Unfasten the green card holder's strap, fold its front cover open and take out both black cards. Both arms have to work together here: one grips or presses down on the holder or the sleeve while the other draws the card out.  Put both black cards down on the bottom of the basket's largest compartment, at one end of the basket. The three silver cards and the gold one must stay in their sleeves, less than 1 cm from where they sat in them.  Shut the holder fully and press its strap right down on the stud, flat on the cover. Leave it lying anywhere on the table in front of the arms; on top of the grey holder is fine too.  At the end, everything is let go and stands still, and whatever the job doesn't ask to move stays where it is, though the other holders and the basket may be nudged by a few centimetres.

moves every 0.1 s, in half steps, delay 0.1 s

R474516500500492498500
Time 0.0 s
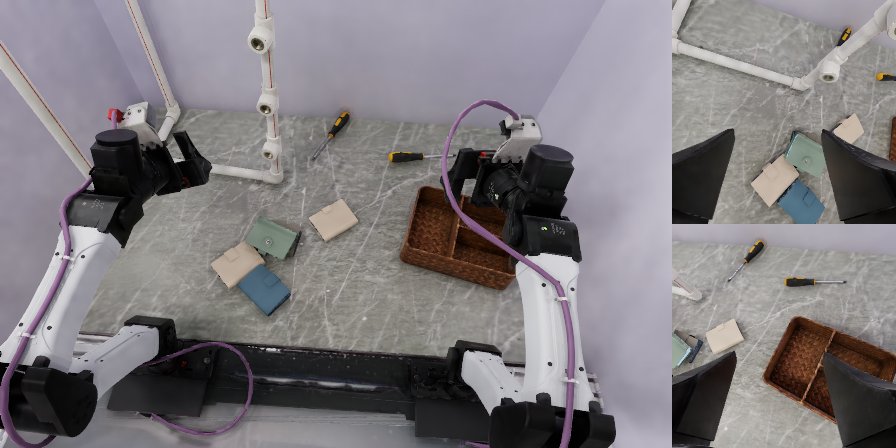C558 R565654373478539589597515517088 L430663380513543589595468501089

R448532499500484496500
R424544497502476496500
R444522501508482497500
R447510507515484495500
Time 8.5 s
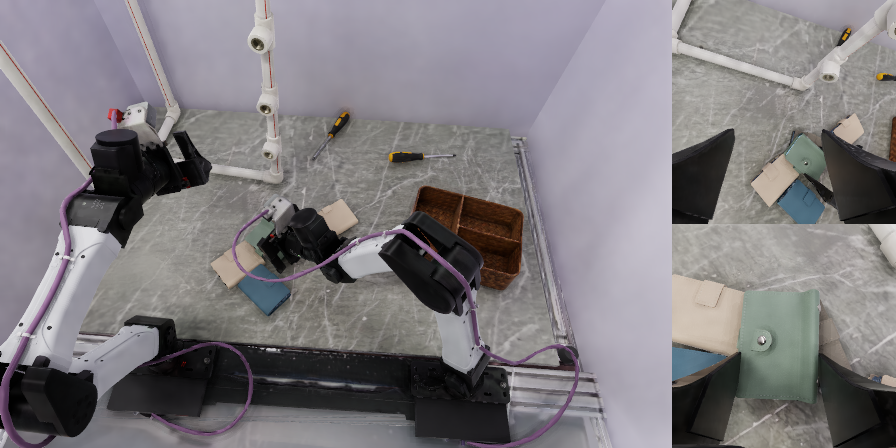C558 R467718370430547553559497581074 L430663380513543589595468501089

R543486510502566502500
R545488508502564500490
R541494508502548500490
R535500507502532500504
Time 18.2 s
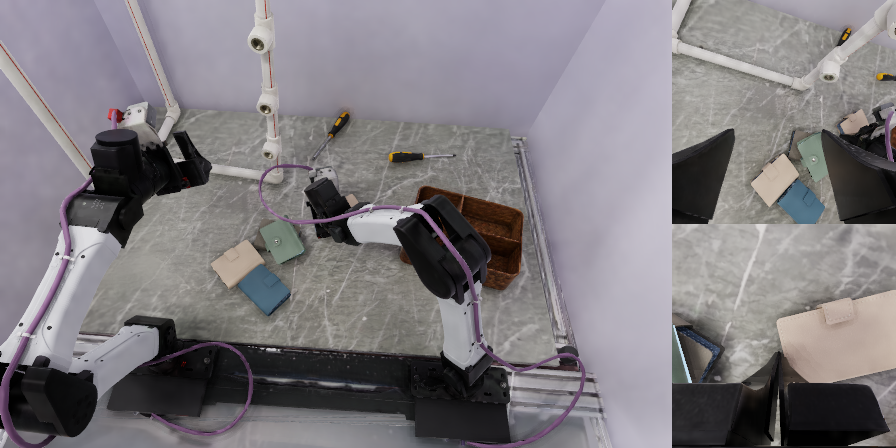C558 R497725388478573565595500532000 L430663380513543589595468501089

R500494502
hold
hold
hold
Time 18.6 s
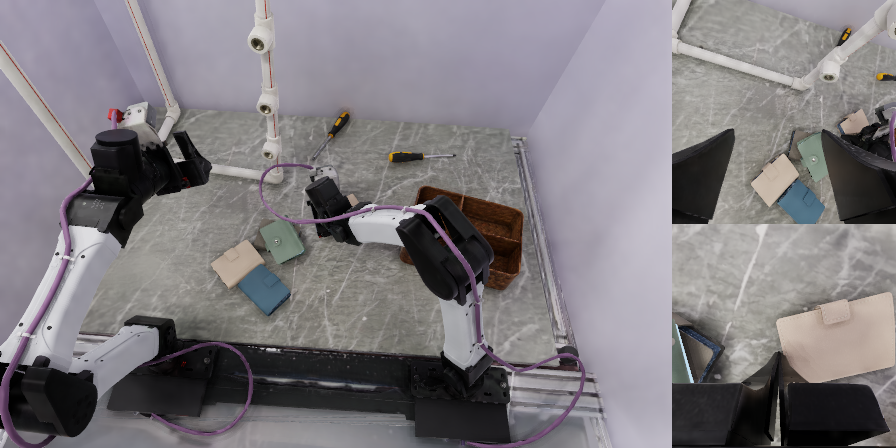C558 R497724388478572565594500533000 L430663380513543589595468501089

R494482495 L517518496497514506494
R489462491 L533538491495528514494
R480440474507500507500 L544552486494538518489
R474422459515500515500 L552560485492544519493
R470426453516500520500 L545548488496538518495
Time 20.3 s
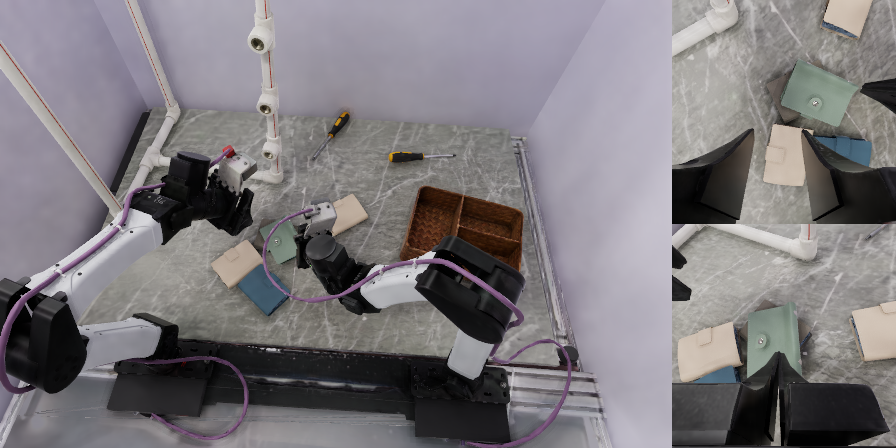C558 R482703367453529583588519543000 L453693373548567557578497438049

R493524493 L535534487499536510494
R495516491 L540536486497536510495
R495506493 L531528487497528506500
R496500496 L529518491500524504493
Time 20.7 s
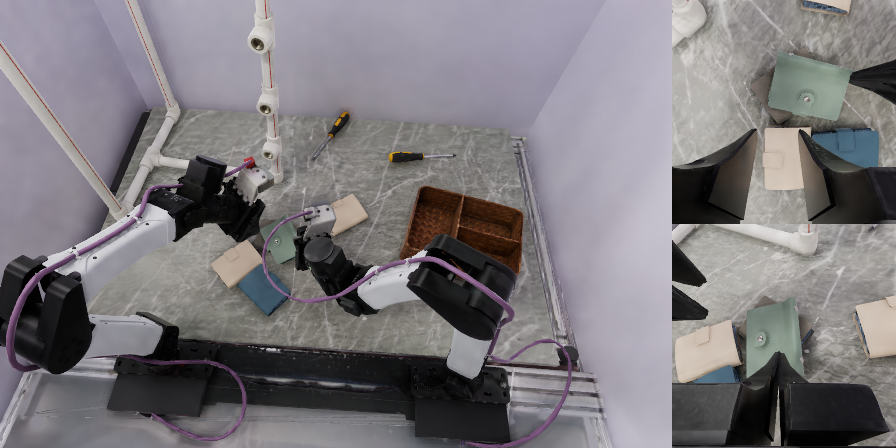C558 R481706367453530583588520542000 L458700371551573546567501425042

L527510493502522502494
L529514493500522502500
L527514493498520502500
L525510494498520500500
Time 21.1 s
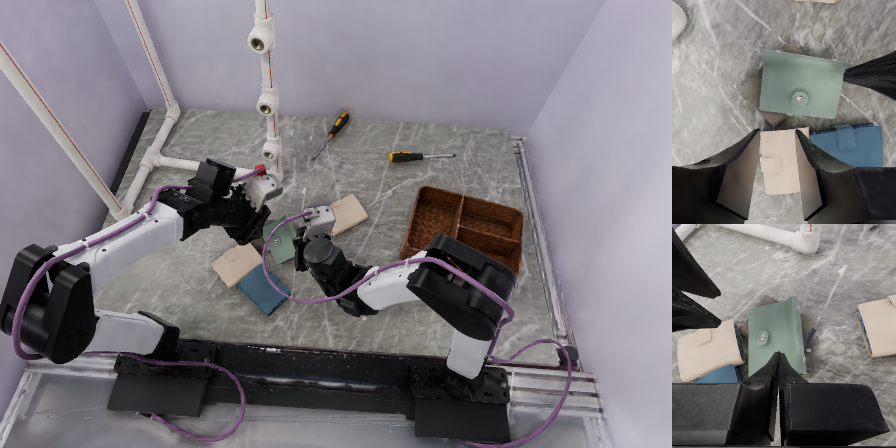C558 R481706366453530583588521542000 L459703370551575542561503421037

L527506495500520500500
L527504495500520500500
L526500497500516498500
L522494500500512496500
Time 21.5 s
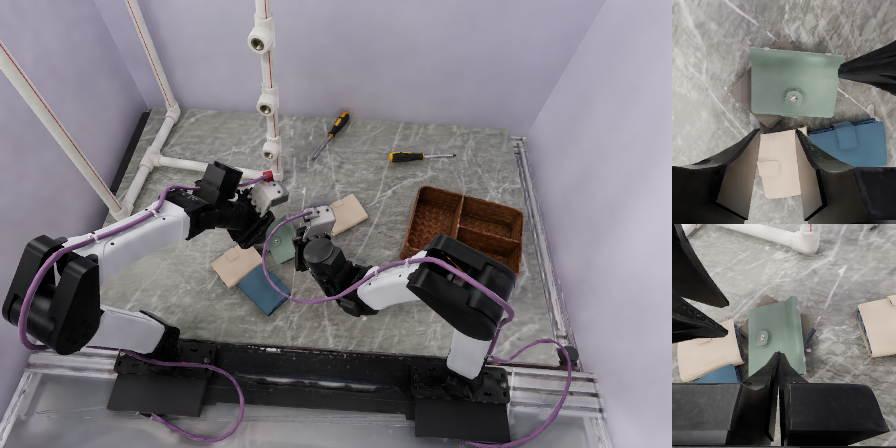C558 R481706366453530583588521542000 L461706369551578537555503417037

L520488502503510494500
L518486504503508494500
L518484504503508494500
L518484502503508494500
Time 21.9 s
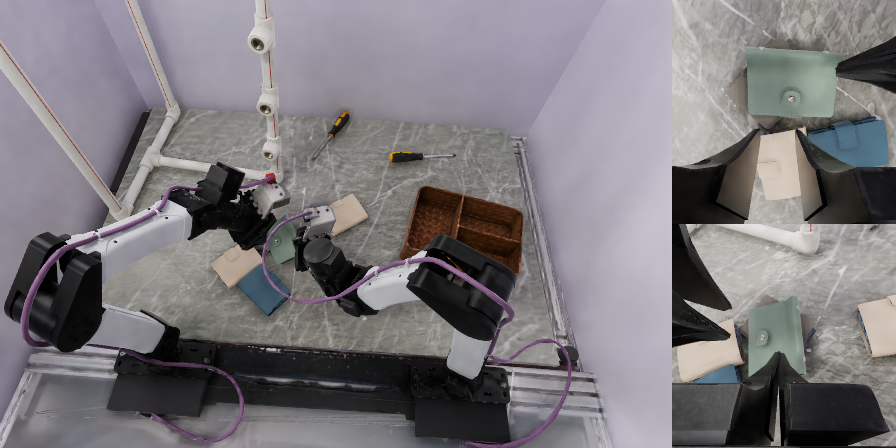C558 R481706366453530583588521542000 L461707369551578536554504416037

L516486502503506494500
L512492501
L506498501
hold
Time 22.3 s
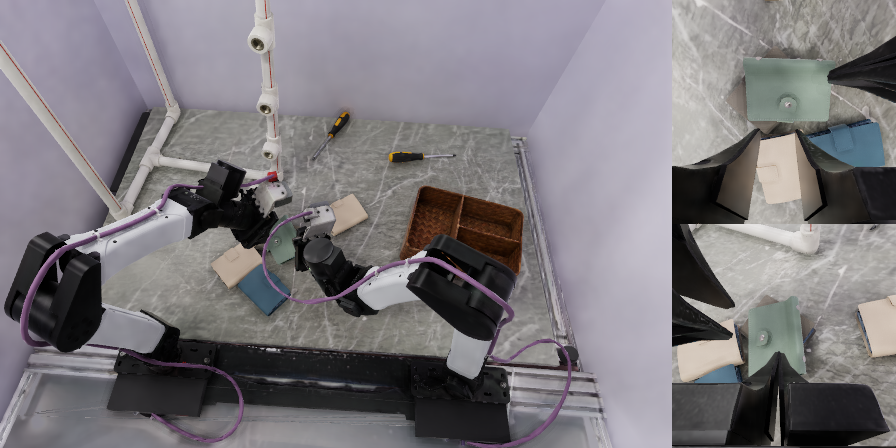C558 R481706366453530583588521542000 L463706369554577535551503414037

hold
hold
hold
R491512507 L508518501
R483524514500498498500 L518536504498498498500
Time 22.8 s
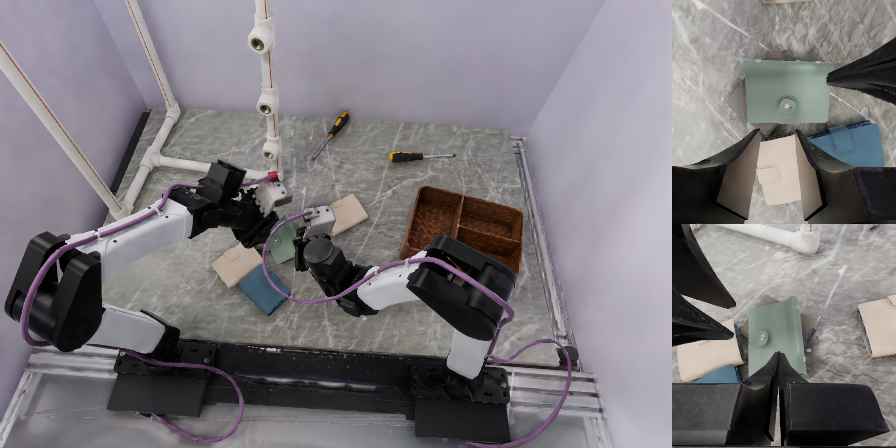C558 R481706366453530583588521542000 L464705369554576535551503414037

R476532522 L524550502
R469526527502496502500 L518558500496496498500
R465502529505496507500 L511556495496494498500
R469492527507496511500 L502548496496492498500
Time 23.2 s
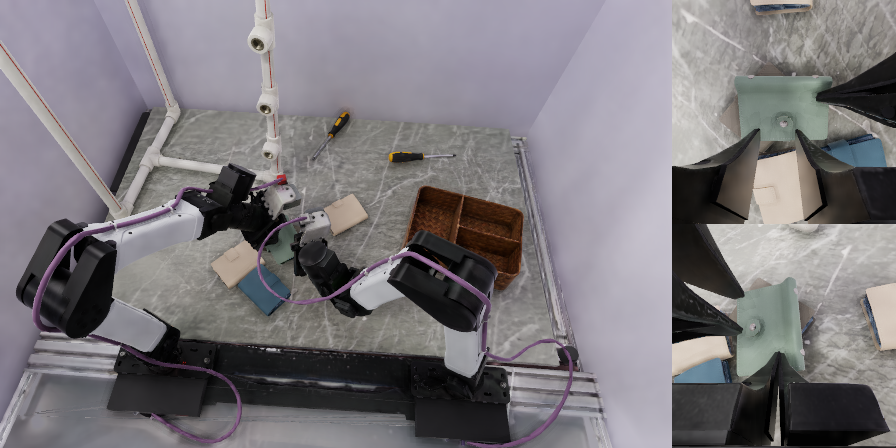C558 R480714366454535582589518542000 L468709370556575534549503413036

R474484522507496509500 L496532496498492500500
R482484518505496507500 L493524493498494500500
R486484519506498505500 L489520491496494502500
R486484517504498504500 L487522487496494504500
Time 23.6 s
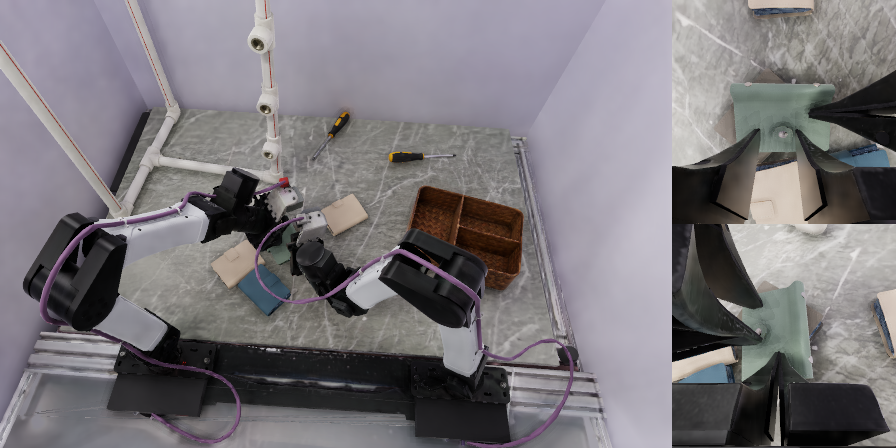C558 R478715367452533581588519544000 L470713371558574535550503413036

R488484519504498504500 L485522487494494503500
R488484519504498504500 L485522485494494503500
R492488515 L485520487494494503500
R497492510 L489512493498496504500
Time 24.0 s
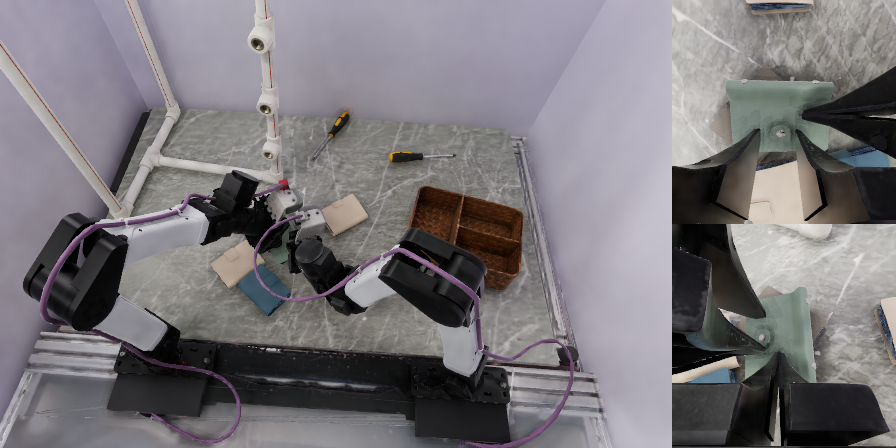C558 R476714369451532581587520545000 L470714370557574535550501414036

R498496504 L494504499
L496500504
L498498504
hold
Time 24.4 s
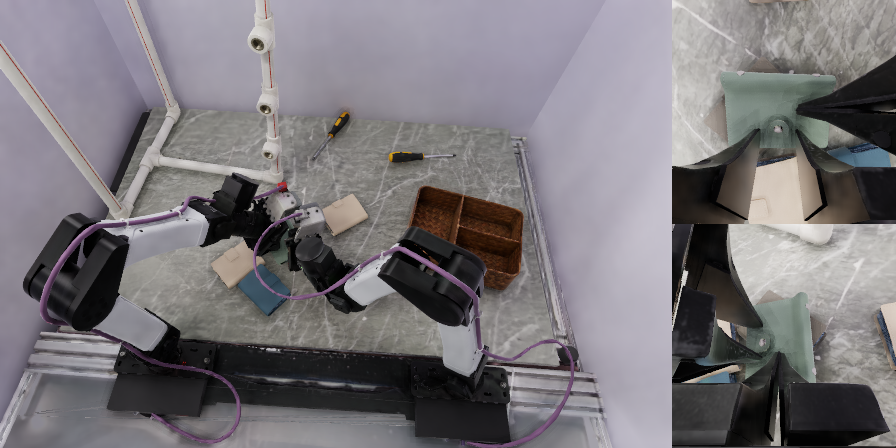C558 R476713369451531581587520545000 L469716369556575535552501414036

hold
hold
R504508500499512506500
R508518499497520510500
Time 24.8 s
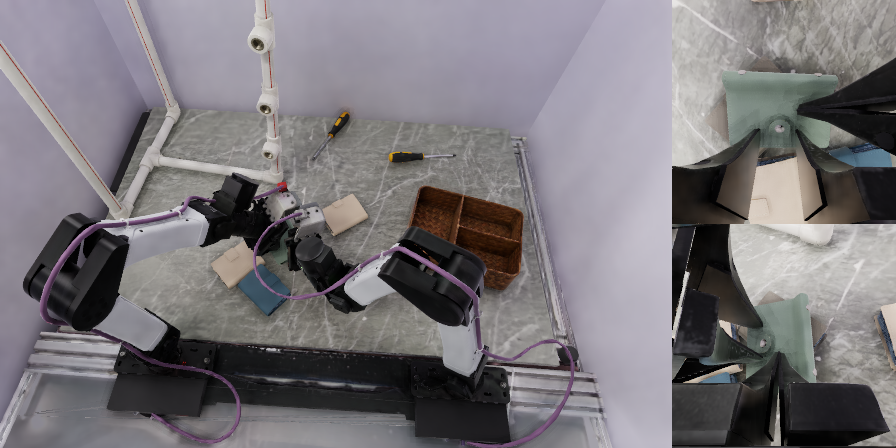C558 R476713369451531581587520545000 L468716370555575535552502415036

R508516499497520510500
R508516499497516508500 L500502500
R505518494498510504500 L502506500
R503524494498508502500 L502510502
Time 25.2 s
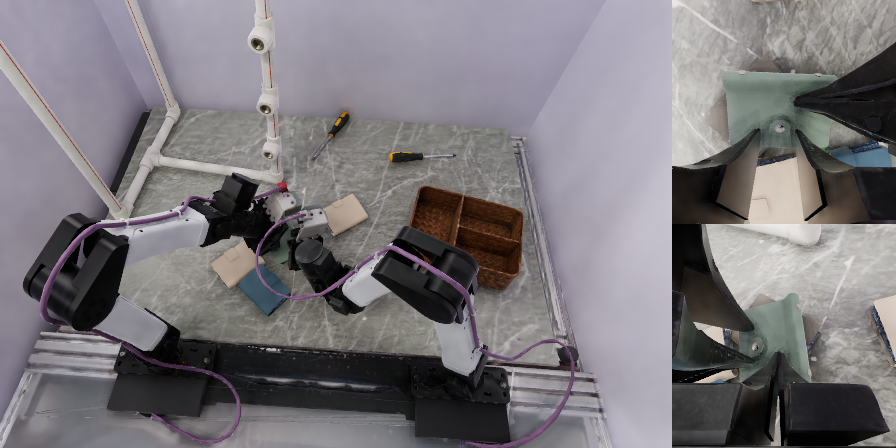C558 R477715371455529584589523539000 L468716370556575535552502415036

R503526490498506502500 L502512500
R505524490496504500500 L502518500
R505524488494504497500 L502524498
R507526487492502495500 L500524498
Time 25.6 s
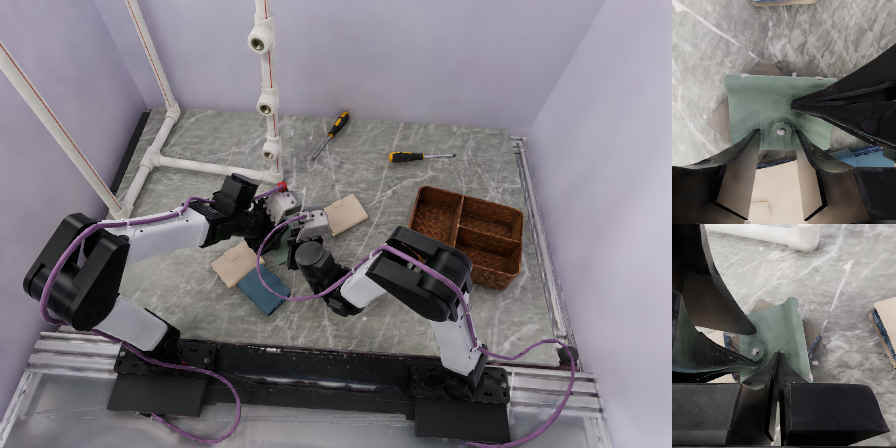C558 R476715372456526586589525538000 L469716370556574536552502415036

R507526487492502495500 L500518498
R507524487492502495500 L500518498
R507524487492502495500 L500518498
R507524487495502493500 L500518498
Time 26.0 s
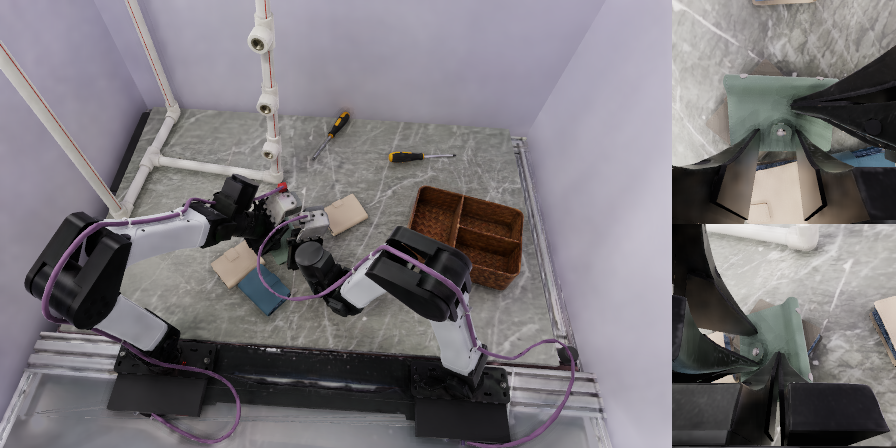C558 R476715372456526586589526537000 L469716370556574536552502415036

R507524487495500493500 L500518498
R507522489495498491500 L500518498
R507522491495498491500 L500518498
R507522491495498491500 L500516498
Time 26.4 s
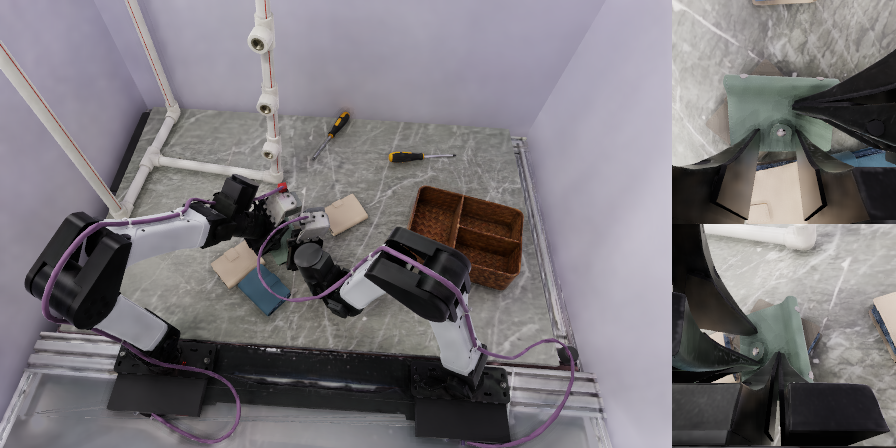C558 R477715371458526587590526536000 L469716370556574536552502415036

R505522490495498491500 L500516498
R505522490495498491500 L500518498
R507520491495498491500 L500516498
R507520493495498491500 L500516498
R507518493497498494500 L500516498
R507518493497498494500 L500516498
R507516495497498494500 L500516498
R507516495497498494500 L500516498
R507516495497498494500 L500516498
R507516495497498494500 L500516498
R507516495497498494500 L500516498
R507516495497498494500 L500516498
R505516494497498494500 L500516498
R505516494497498494500 L500516498
R507516495497498494500 L500516498
R507516495497498494500 L500510498496500502492
R507516495497498494500 L500502496496500502492
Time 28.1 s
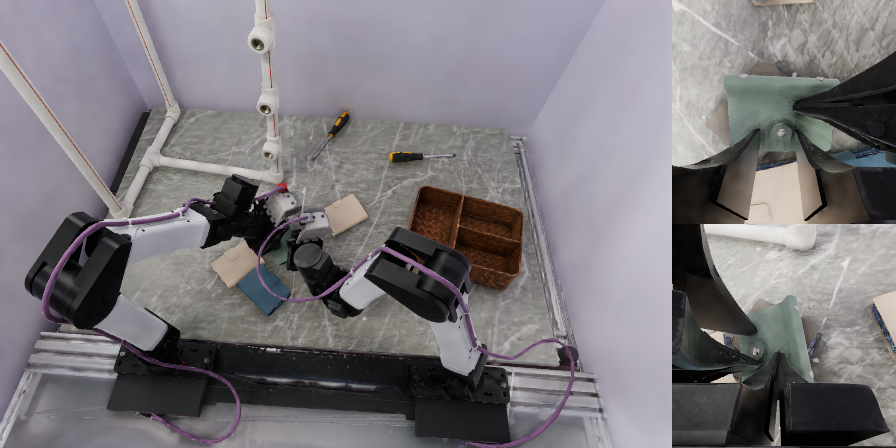C558 R477715371458526587590526536000 L469716370556574537552503415035

R505516494497498494500 L500502496496500500466
R505516494497498494500 L501502492494502499470
R505516494497498494500 L498500496496500502480
R505516494497498494500 L498500498498500502482
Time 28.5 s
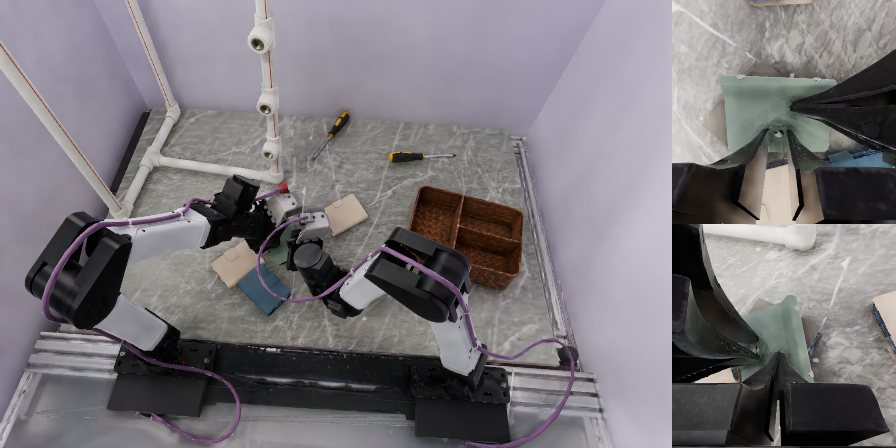C558 R477715371458526587590526536000 L469716370557574536552502414019

R507516495497498494500 L498500498498500502482
R505516494496498496500 L496500500498500502482
R505516494497498494500 L494496497505500490490
R505516494497498494500 L492492497512500479490
R505516494497498494500 L495488493517502467490
R507516495497498494500 L494486495520502462490
R507516495496498496500 L494486495518502462490
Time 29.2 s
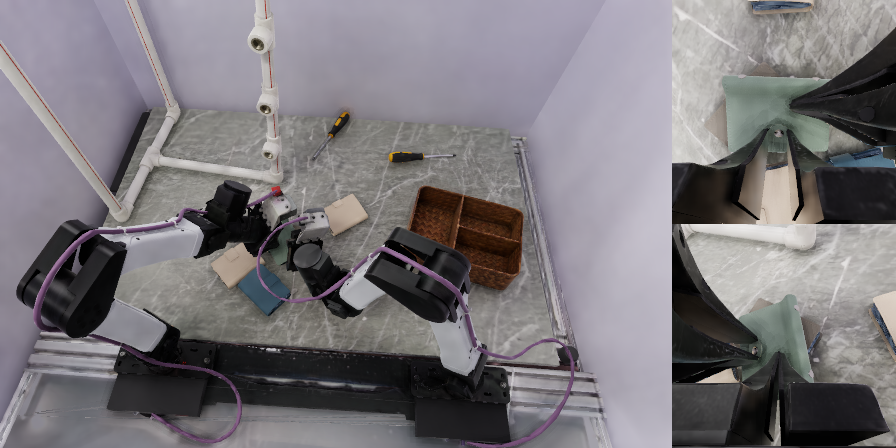C558 R477715371458526587590526536000 L469716369563566540551503414019

R507516495496498496500 L494484495518502462490
R506516497497498494500 L496484496518502462490
R506516497497498494500 L496484498518500462490
R506516497497498494500 L498486498511500471509
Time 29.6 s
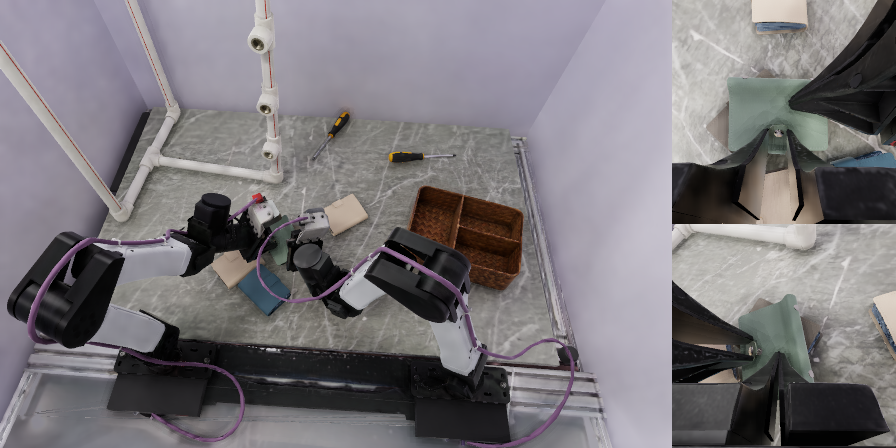C558 R476715371458526587590526536000 L468715369574550546551504414019

R506516497497498494500 L500488500506500480500
R506516497497498494500 L502490502501500490500
R506516497497498494500 L502490502499500492500
R506516497497498494500 L502490502499500492500
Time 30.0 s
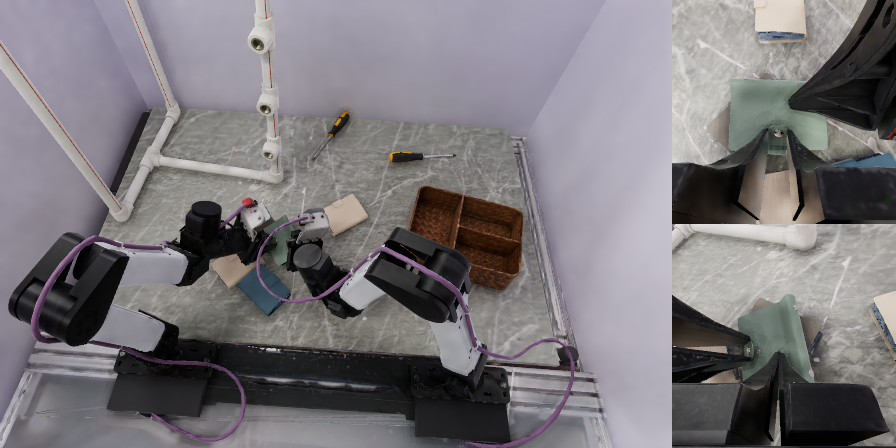C558 R476715371458526587590526536000 L468715368577542548551503414020

R506516497497498494500 L502492502499500494500
R506516497496498496500 L496484498496502504500
R506516497496498496500 L488478495491502513500
R506516497497498494500 L483476490493502513500
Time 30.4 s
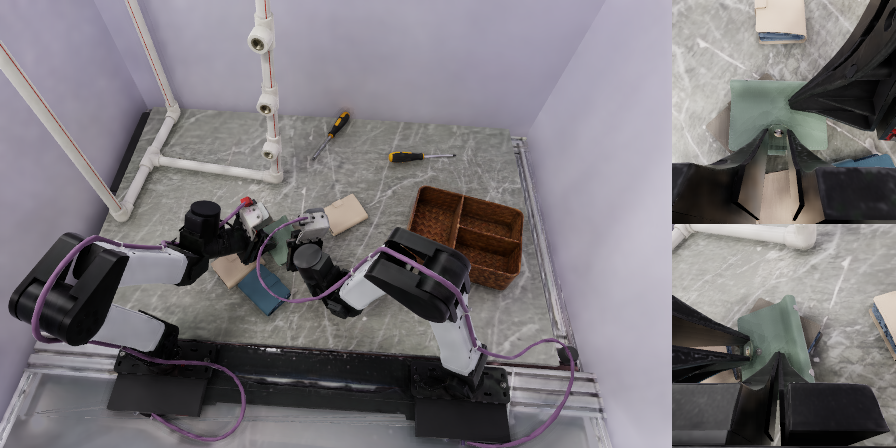C558 R476715371458526587590526536000 L468714368577543547552501415020

R506516497497498494500 L479478488495502512500
R506516497497498494500 L477484490499500508500
R506516497497498494500 L479492492499500506500
R506516497497498494500 L478494494501502506500
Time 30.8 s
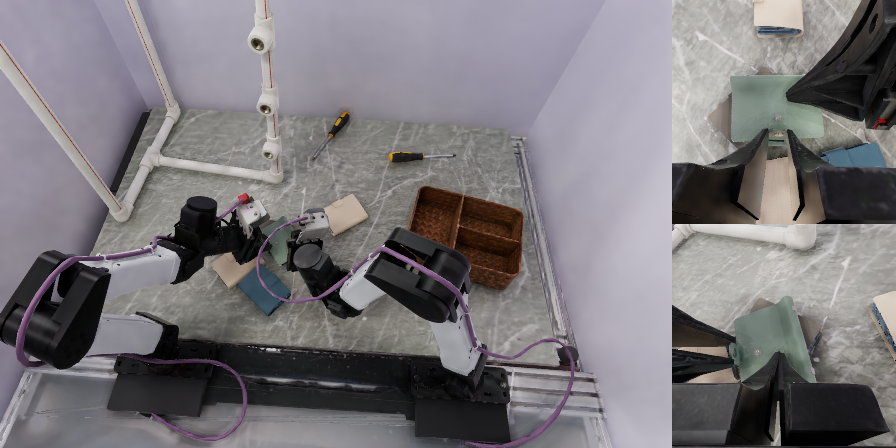C558 R477715371458526587590526536000 L465712366576546546552499415020

R506516497497498494500 L478496494501502506500
R506516497497498494500 L478498494503502506500
R506516497497498494500 L482498496503500506500
R506516497497498494500 L486498499503500506500
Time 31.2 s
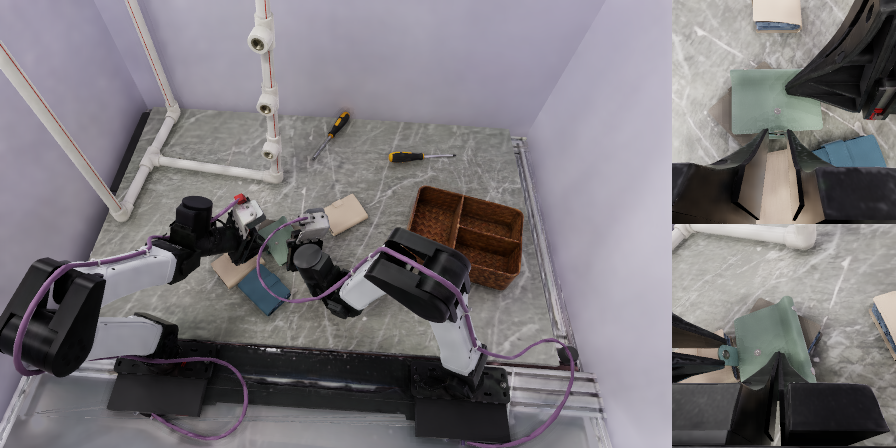C558 R476715371458526587590526536000 L464711365576547545551498414019

R506516497497498494500 L488500497503500506500
R506516497497500494500 L490500499503500506500
R508516497497500494500 L490500499504500504500
R508516499497500494500 L492500499504500504500
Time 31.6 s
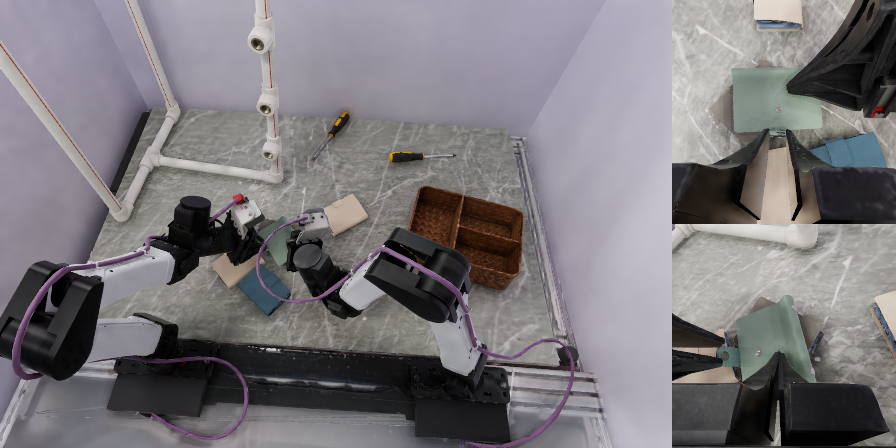C558 R476715371457526587590526536000 L463711365576547545551498414018

R508516499497500494500 L492500499504500504500
R508516497497500494500 L494500501
R508516499497500494500 L496502502
R508514499497500494500 L496502504
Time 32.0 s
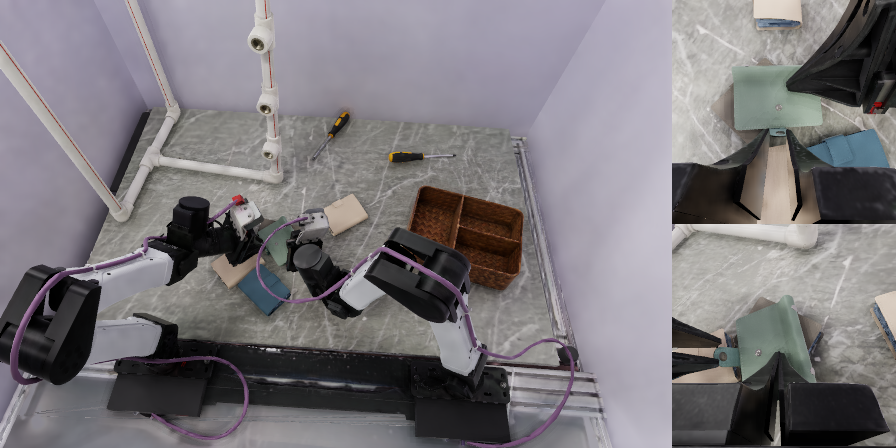C558 R476715371457526587590526536000 L462711365576547545551500414018

R508516499497500494500 L498502504
R508516499497500494500 L498502504
R508516499497500494500 L498502504
R508516499497500494500 L498502504
R508514499497500494500 L498502504
R508516499497500494500
R508516499497500494500
R504508500498500498500 L498500502500498500514
R502500502500502500500 L500500502500498500514
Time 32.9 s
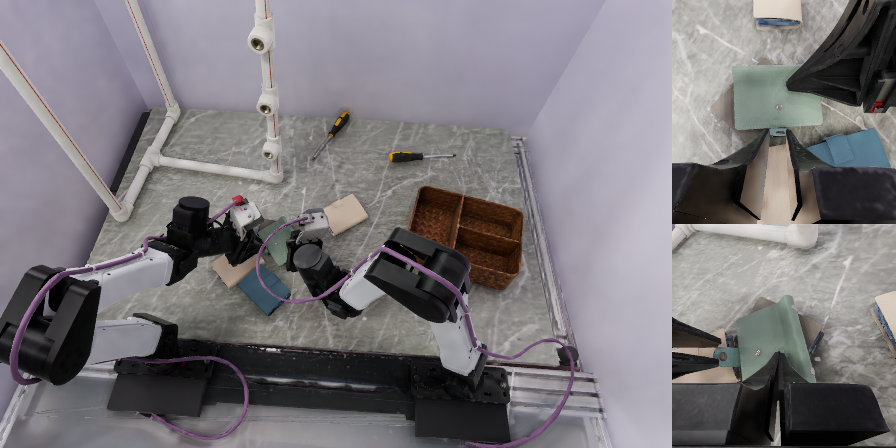C558 R476715371457526587589526536000 L462711365576548545551500414020

R504494504 L492496501488490497515
R503486506 L488494497473486489505
R505480509 L482490494461478484507
R507472513 L482484496454474481500
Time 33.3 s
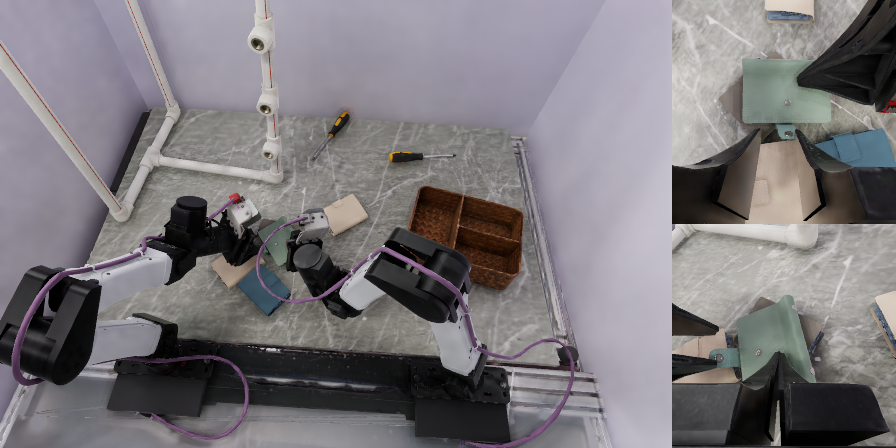C558 R476715371457527586589526536000 L459712366572550548556497417036

R507466515 L494478499456472478500
R506458521 L504476500456472474500
R508452521500506502514 L512482499455472472500
R510446519496510502508 L514488499453472471500
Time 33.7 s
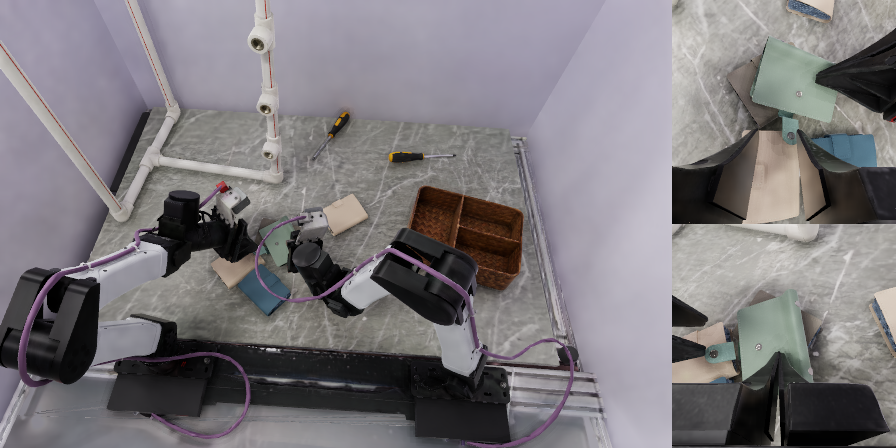C558 R477715369457531585590524537000 L456712366569553550568479430039

R513444511486520497522 L514490501453470471500
R519442510479528492513 L514490501453468469500
R523438508475536488529 L514488503453468469500
R527432509473540487518 L514488505453468471500
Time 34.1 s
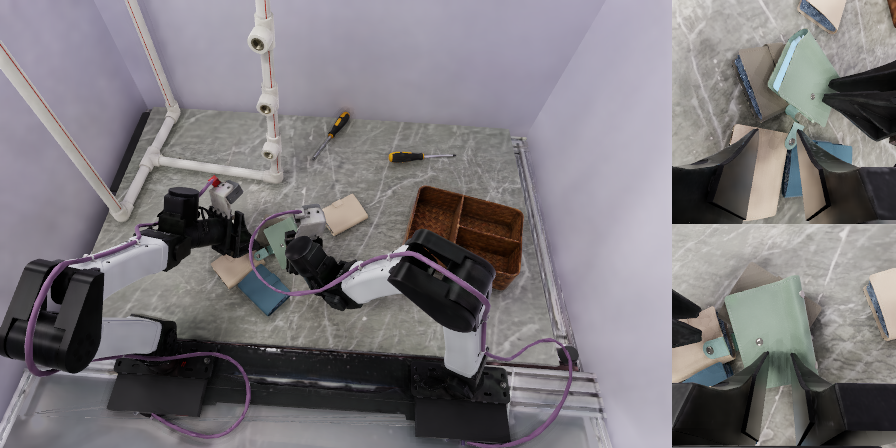C558 R480717366464547580593518532024 L456712366567556549574458447039

R519418508477542492528 L513486509455468472500
R511404511480544498517 L513486507455468472500
R507396513484544500528 L511488507453466471500
R503398512486542503517 L511490507453466471500
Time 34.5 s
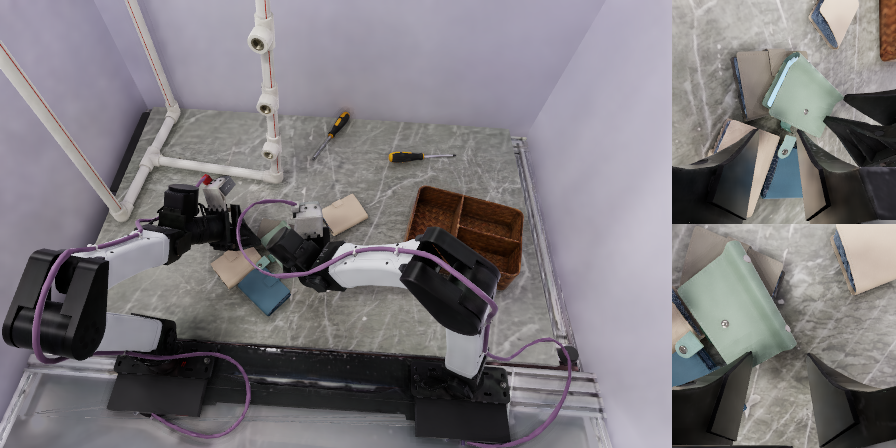C558 R487717361487570570599503515058 L457713367565558549575442469039

R501408512486542501528 L511488507453466471500
R501424512484540498517 L511488507455466472500
R490436519493532505512 L512486505466476479500
R481440528505524515500 L511486507466476479500
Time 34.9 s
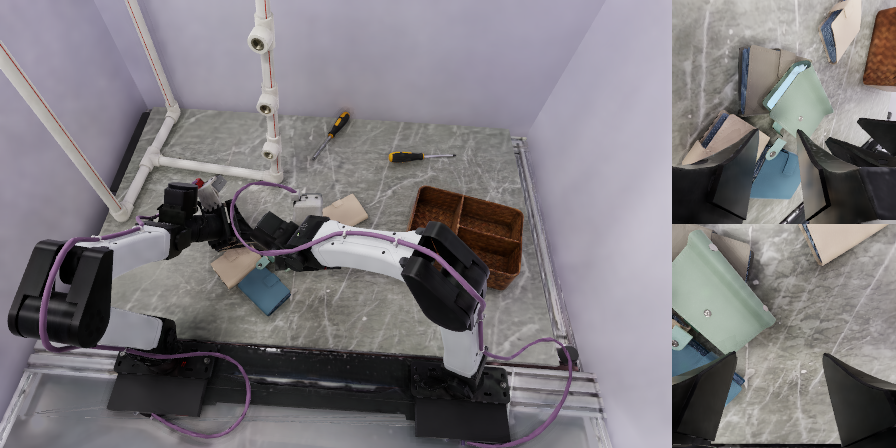C558 R492712356508581558600491500088 L457713368563561548571430494039

R472444538514516521500 L511488507464474476500
R457442548521512528500 L511488509458470474500
R444438557525510533500 L509490509454468474500
R438438560527508537500 L513490509456470474500
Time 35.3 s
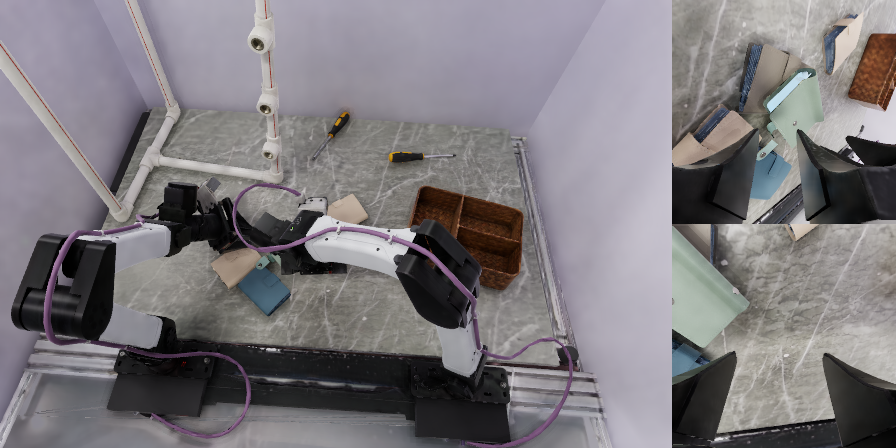C558 R497712353517584551598482496088 L457714368562563547565425515039

R438442558527508535500 L513492509460472474500
R449454547523506528500 L515496508470480481500
R462462541520504524500 L517498508479488486500
R471470533516502520500 L519500510489494489500
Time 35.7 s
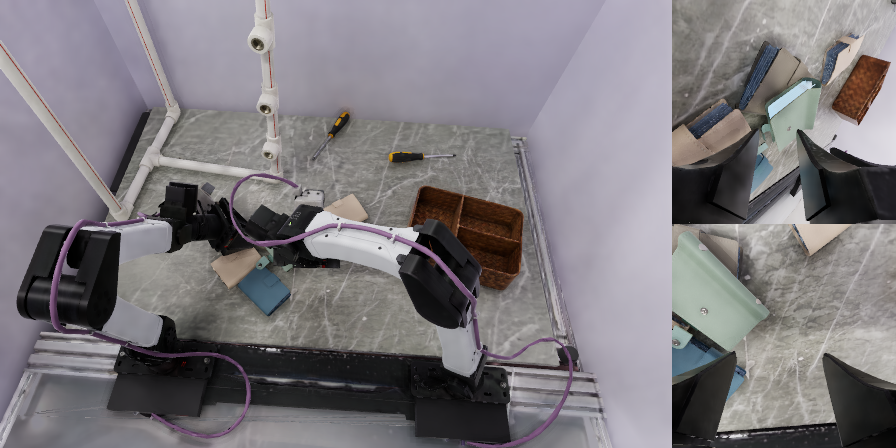C558 R492708356512583555599490494088 L457714369561565546556424534039

R477476526513502515500 L521498512495498491500
R482482516509500511500 L519494510499502494500
R487490509505498507500 L518490506499502494500
R492498503 L516488506501502494500
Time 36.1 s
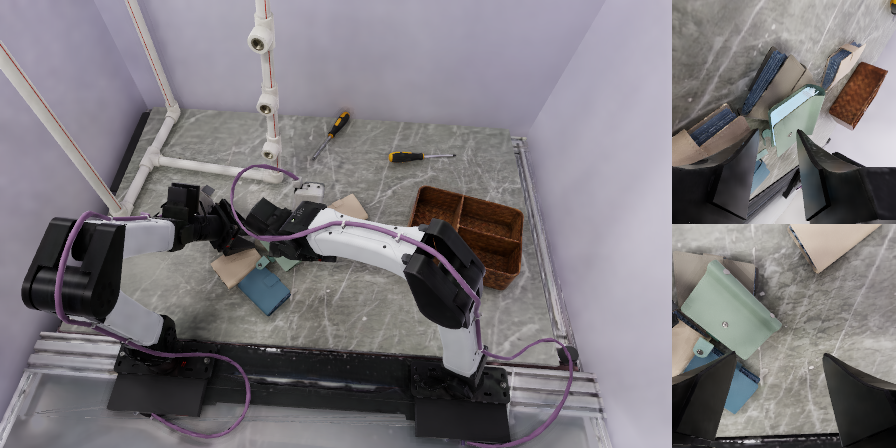C558 R489705360507580560600498491088 L458716370560566545553425539039

L516488504499504494500
R502502496 L516488502498504496500
R504502496 L516490500496504496500
R504502496 L516490500498504496500
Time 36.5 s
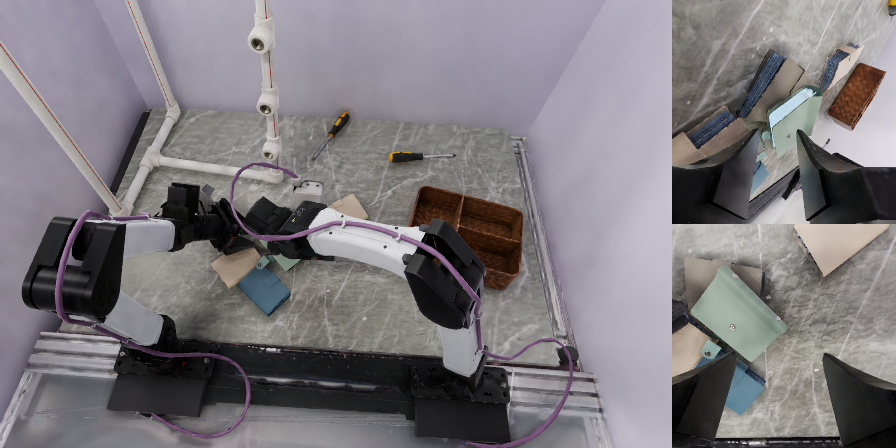C558 R488704360506579561600500491088 L458716371560565546553424539039

R504504496 L514492499498504496500
R504506496 L508496497
R504506496 L504496496
R504506496 L504496496
